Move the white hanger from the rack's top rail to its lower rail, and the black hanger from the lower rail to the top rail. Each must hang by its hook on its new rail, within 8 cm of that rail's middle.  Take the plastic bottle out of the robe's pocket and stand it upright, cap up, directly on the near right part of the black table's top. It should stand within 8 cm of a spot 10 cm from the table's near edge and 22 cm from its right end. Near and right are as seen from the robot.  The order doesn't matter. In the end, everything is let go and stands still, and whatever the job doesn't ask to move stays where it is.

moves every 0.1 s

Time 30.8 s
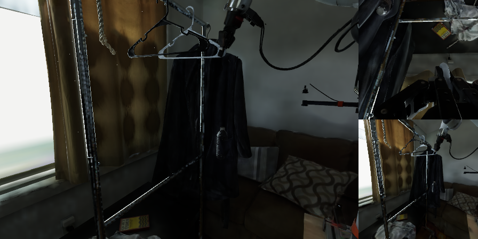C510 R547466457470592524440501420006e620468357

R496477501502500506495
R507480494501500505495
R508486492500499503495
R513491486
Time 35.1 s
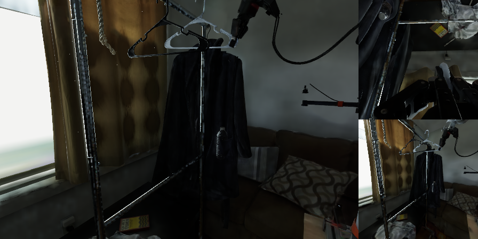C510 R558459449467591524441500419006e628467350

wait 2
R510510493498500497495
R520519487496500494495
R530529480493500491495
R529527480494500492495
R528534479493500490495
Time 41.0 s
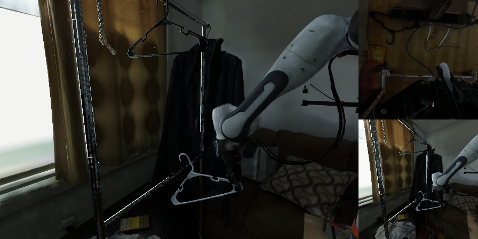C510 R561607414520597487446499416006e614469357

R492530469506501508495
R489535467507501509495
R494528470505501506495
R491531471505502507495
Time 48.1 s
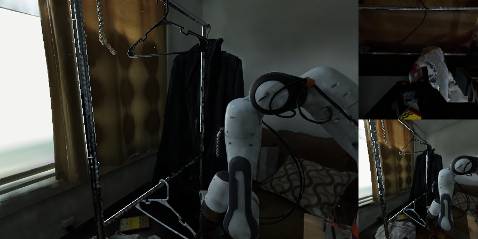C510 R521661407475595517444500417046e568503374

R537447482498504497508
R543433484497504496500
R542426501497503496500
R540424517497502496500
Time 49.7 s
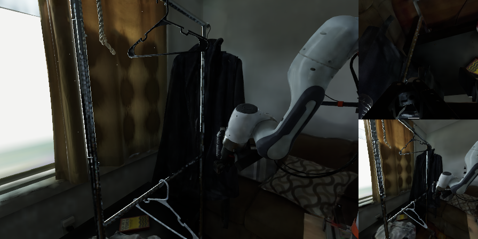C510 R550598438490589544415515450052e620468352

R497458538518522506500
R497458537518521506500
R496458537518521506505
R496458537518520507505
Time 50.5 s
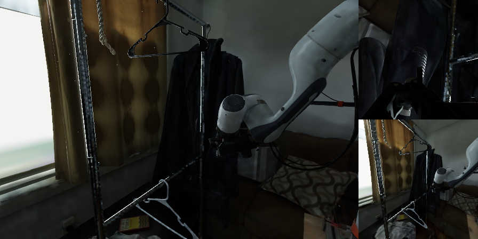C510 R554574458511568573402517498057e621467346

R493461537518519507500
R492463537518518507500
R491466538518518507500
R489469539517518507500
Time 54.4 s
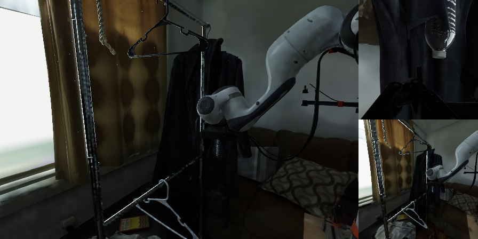C510 R560554485539540583409502541057e612470360

R506523545499499503500
R505523548499499504500
R505524550499499504500
R504522547499499504500
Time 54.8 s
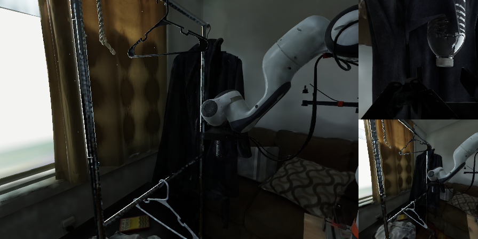C510 R565558495538540583409503541057e611472366

R502519540500499504500
R499517534500499503500
R495513526500499503500
R493511521500499504500
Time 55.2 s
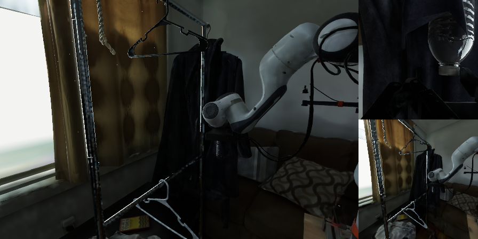C510 R567561502539540583409503541057e610474371

R493509517500499504495
R493508515500499504495
R494508513500499503460
R494508513500499503460
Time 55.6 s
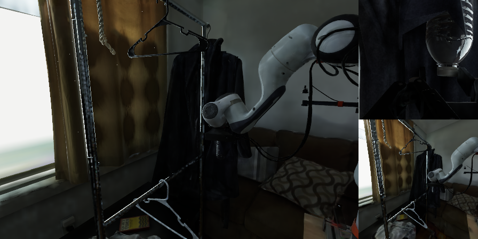C510 R567561503539540583409503541045e609474372

R494508512500499503460
R494508512500499503461
R495508511500499503470
R496507508499500503472
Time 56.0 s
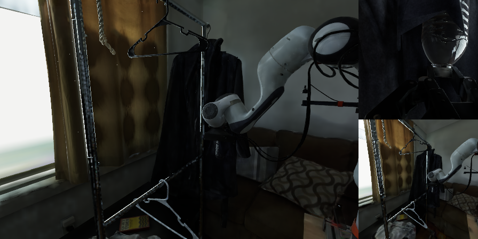C510 R566562505537541583409501540028e609475374

R498506504499500502472
R499505500499500501472
R500504497
R501504496
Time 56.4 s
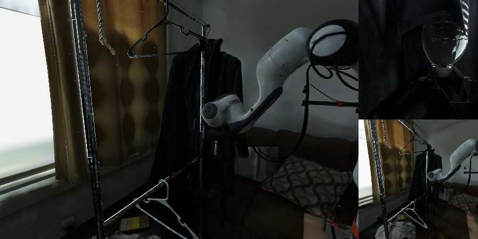C510 R565562507537541584408500540028e609475375

R501504496
R501504496
R501485496
R502466496
R502447496
R502430497
R502419498
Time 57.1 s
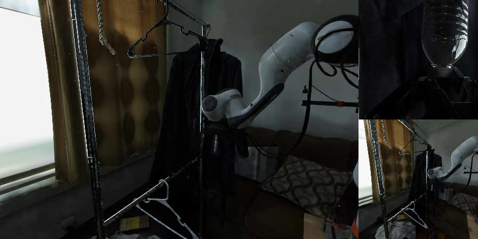C510 R565554507537543583409499541028e610474371

R502416498
R502417497
R503419497
R503440497
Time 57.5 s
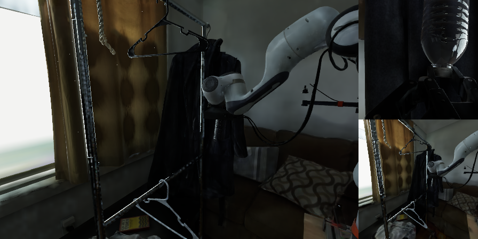C510 R565536507536542583409498541028e613471365

R504459498
R505477497
R505486498499500497490
R505487498499501497490
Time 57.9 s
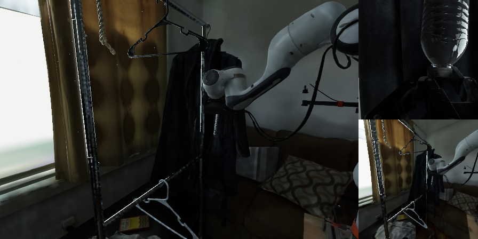C510 R564529507535542584408498540028e614470363

R504487497
R504486497
R503488497
R503491497
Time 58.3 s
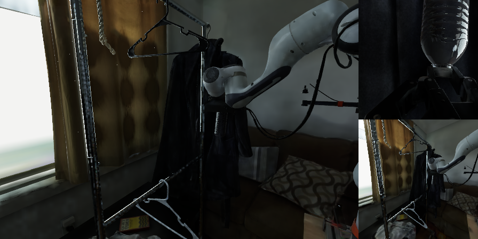C510 R565526506536542583408500540028e615470363

R501496498
R500499498
hold
hold
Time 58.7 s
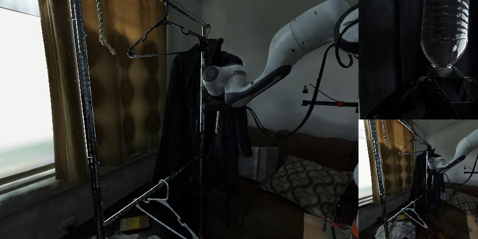C510 R565525506537542583409500541028e615470362

hold
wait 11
R491502488500499500490
R483501476
R476501464500498500490
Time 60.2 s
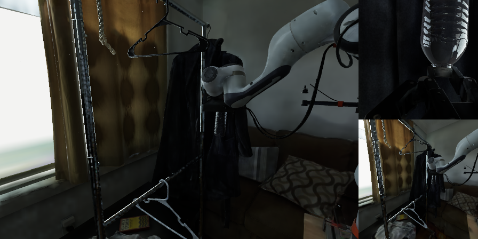C510 R564526505536542583408501540028e614470362

R482499466
R484502463501498501490
R487507462
R486512458502498501490
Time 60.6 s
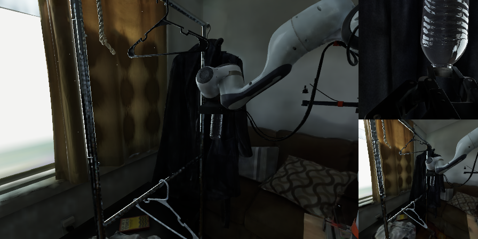C510 R555529495534543584407501537028e614469358

R491509466
R495518472502498501490
R499526479
R499535481502497500490
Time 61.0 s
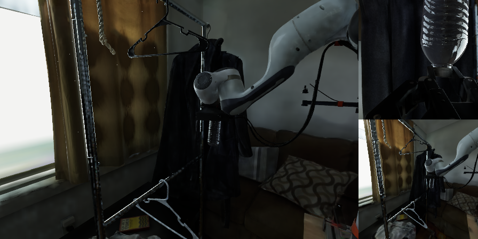C510 R551536487532544584407501536028e614469356

R499527486503497500490
R496530488503496500490
R494533491503495501490
R492540491502494501490
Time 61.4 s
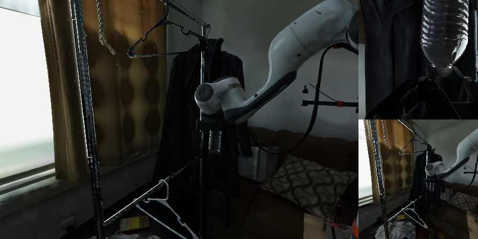C510 R551545483531543585406502534028e614469356

R493533494502495501490
R492536494502495502490
R491537494502494502490
R489543493502494502490
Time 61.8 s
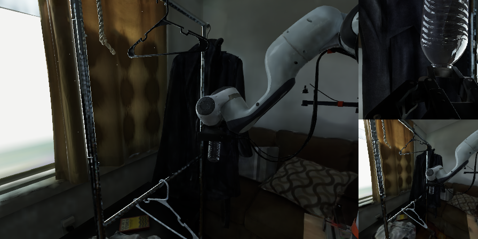C510 R550557481529542586405502531028e611470359

R491534494501495502490
R490537495501494502490
R489538496501493502490
R489543496501493502490
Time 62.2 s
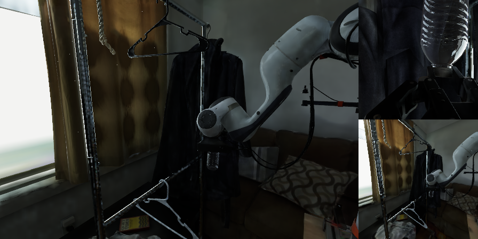C510 R548568479526542587404502527028e609472363

R491535496501494502490
R490538498501494502490
R488540499501493502490
R488545500501492502490
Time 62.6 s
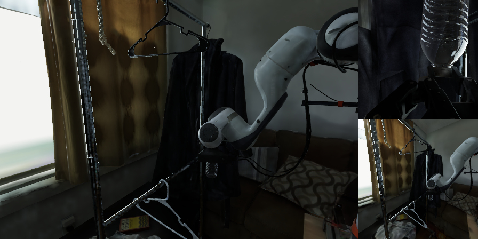C510 R547579478522541588403502523028e605474368

R490537500500493502490
R490539501500493503490
R489540503500493503490
R487544504500492503490
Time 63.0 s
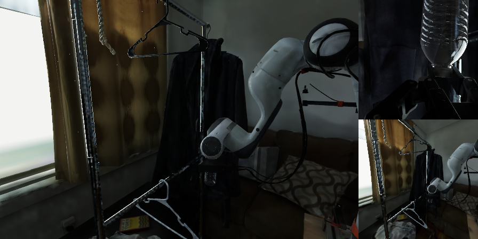C510 R545591478517541590402502518028e601478374

R488536504499493503490
R486538506499493503490
R483540508500492503490
R481545509500491503490e488525533
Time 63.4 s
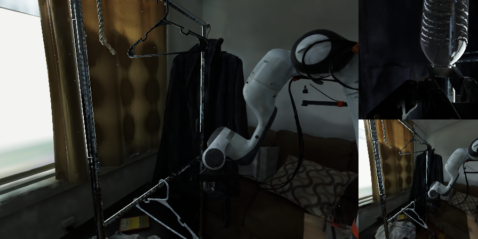C510 R543602479512541590401502512028e597482380

R484538508499493503490e491521529
R482539510499494503490
R480538512500494503490
R476541514501493503490
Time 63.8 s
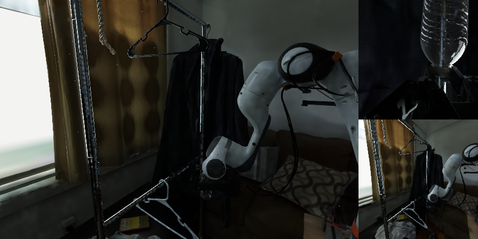C510 R540613480506542591400502506028e594488387

R479533511501494503490
R477535513500494503490
R473535515500493503490e494533531
R469537517500492503490e495537533
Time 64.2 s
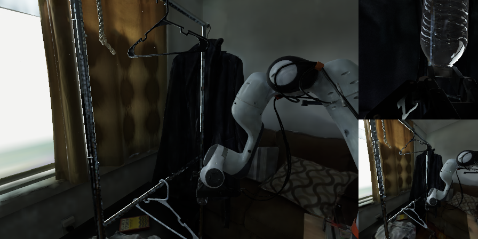C510 R534623483501542591400503500028e590496393

R474530515500494503490
R472531516500495503490
R468530518500494503490
R462532519500493503490
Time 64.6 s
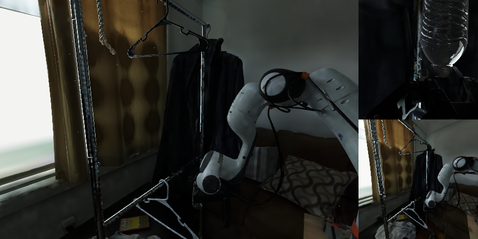C510 R528632486496542591400502495028e588505399

R469526516500494502490e501534525
R467527516500494502490e501537525
R465528518499493501490
R461529522499493501490
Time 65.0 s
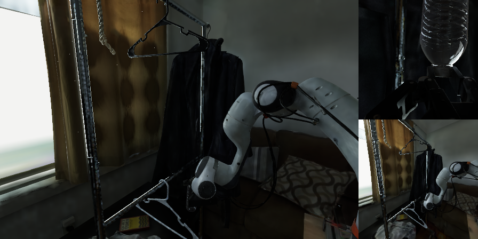C510 R519639490491541591401501490028e586514404

R468524519499494501490
R466527518499493501490
R463529518498492501490
R460530519498492501490e498547515
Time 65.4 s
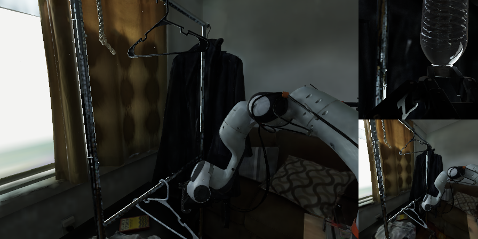C510 R511646494487540591401501485028e584524408

R465525517498493501490e500541513
R467524515498493501490
R471522514498494500490
R474519514498494500490
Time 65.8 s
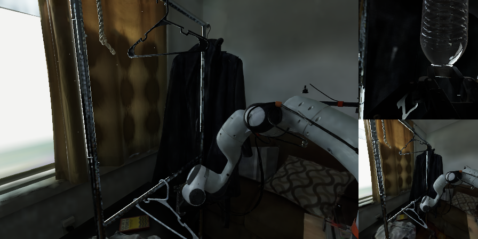C510 R504652497483541590402501481028e582533410

R476516513498494501490
R478513511498495501490
R480510509499495501490
R482509507499495501490
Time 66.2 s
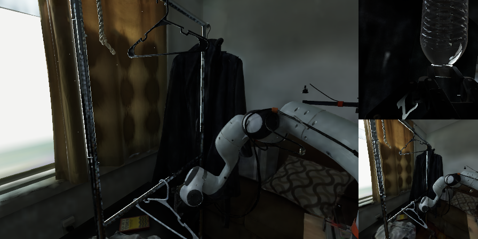C510 R500655500481541589402501479028e582539410

R482508506499495501490
R483508505499495500490
R484507506499495500490
R486506505499496500490
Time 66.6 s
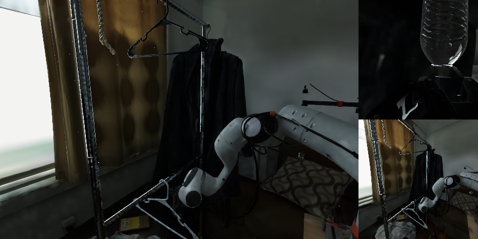C510 R498657501480541589403501478028e581542410

R488504504499496501490
R490502503499497501490
R491501502498497501490
R492501501498497501490
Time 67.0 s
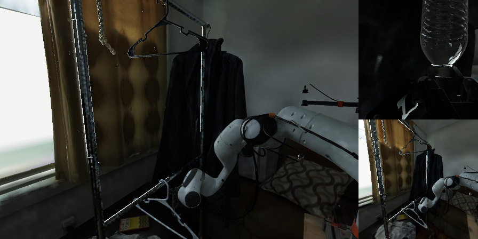C510 R497658501480541589403501477028e581544410

R492501501498497501490
R494500501499497500490
R498501502
hold
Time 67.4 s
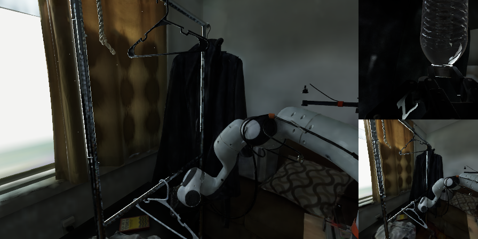C510 R495658502477541588403500475028e581545410

R502501501
hold
hold
hold
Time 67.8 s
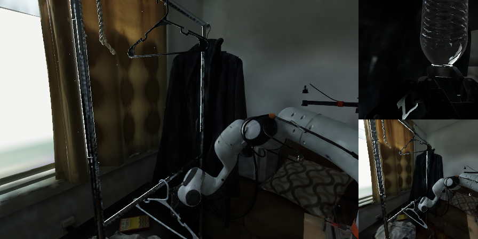C510 R495658502477542588403500475028e581545411

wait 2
R500503499
R500506499
R500507499
R500508500
R499508501
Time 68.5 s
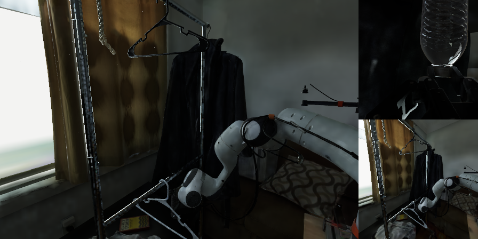C510 R496660501477542588403501474028e581546411

R499507502
R498508502
R498508502
R498508500
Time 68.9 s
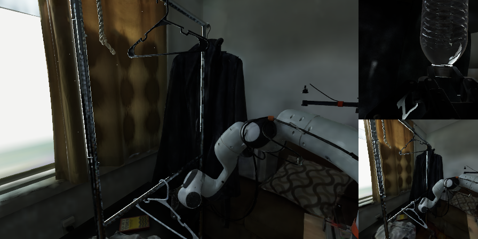C510 R496661502477542588403501474028e581548411

R500500500
R500500500
hold
hold
R500500500500500500539
